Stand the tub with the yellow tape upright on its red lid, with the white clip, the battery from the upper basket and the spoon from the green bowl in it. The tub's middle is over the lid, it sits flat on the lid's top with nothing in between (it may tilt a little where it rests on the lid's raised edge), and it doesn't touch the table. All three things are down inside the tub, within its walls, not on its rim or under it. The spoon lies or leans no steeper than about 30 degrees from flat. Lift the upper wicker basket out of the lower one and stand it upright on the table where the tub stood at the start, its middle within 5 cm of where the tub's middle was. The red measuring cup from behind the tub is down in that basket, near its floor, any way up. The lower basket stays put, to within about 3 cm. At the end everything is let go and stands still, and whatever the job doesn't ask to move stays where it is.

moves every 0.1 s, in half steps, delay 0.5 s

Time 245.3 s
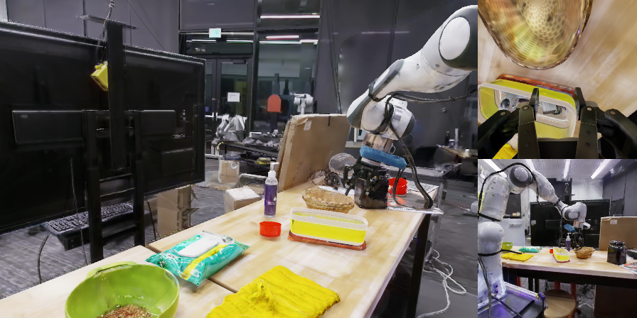C510 R602575501473596507595528485044e614467386

R515518546501508506500
R513518539501506506500
R513516535499506506500
R512516533499504504500
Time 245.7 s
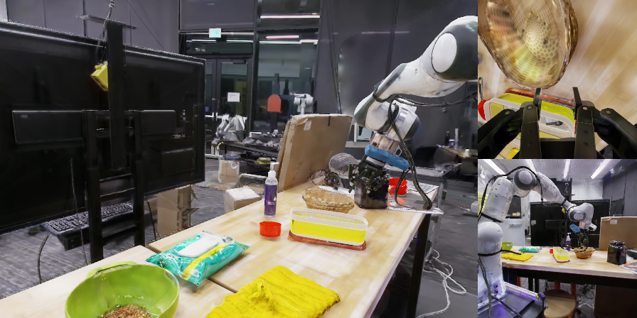C510 R607575510465593510591536478038e616470392

R514516531499504504500
R512516531499504504500
R509518526
R506518522
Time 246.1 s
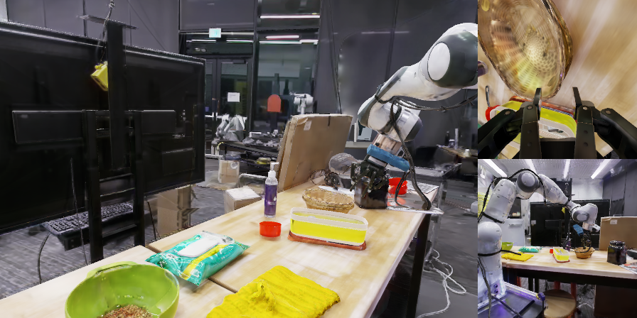C510 R609575514462592511588539475038e617473395

R505518517
R501518515
R502516513
R502516511
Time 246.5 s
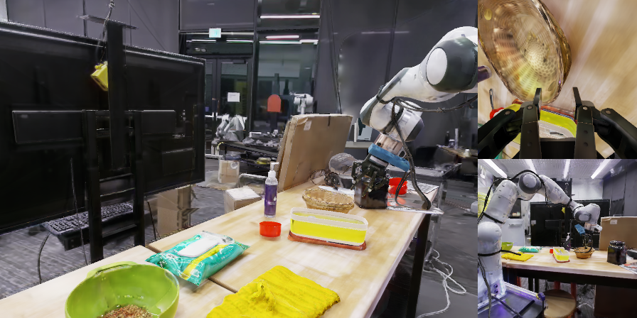C510 R610575517460591512587541473038e618474397

R503512507
R503506505
hold
hold
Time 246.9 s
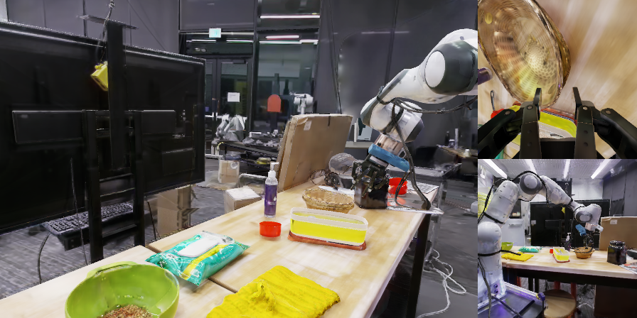C510 R610575518460591512587541473038e618475399

R500496498
R500496498
R499498496
R499498496
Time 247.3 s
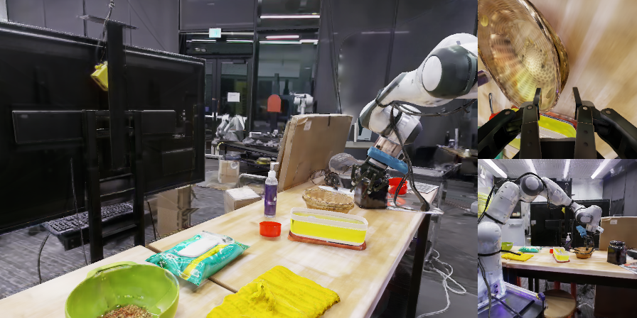C510 R611577519460591511587541473038e618477400

R499498496
R499498496
R499498496
R499498496
R499498496
R499498496
R499498496
R499498496
R499500496
R499500496
R499502496
R501502496
hold
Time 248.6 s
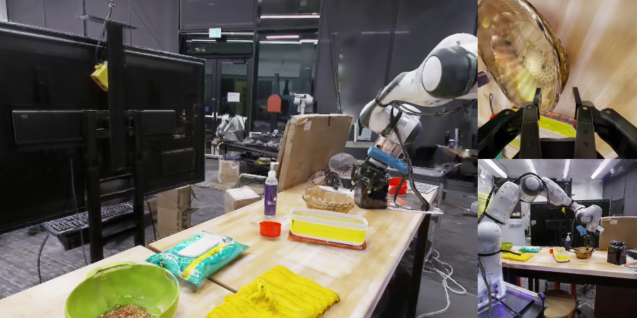C510 R611577519460591512587541473038e618477400

hold
hold
hold
hold
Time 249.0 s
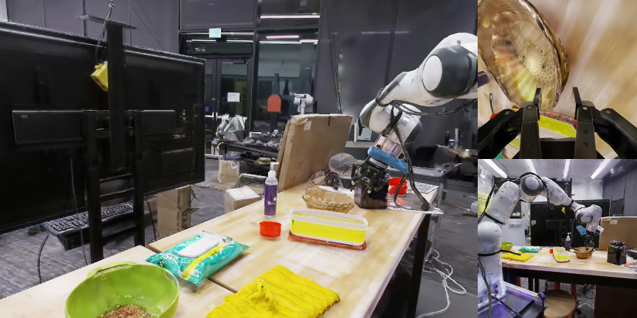C510 R611577519460591512587541473038e618476400

R493514505
R487526505
R484532507
R485536511
R489536516
R492536519
R494532521
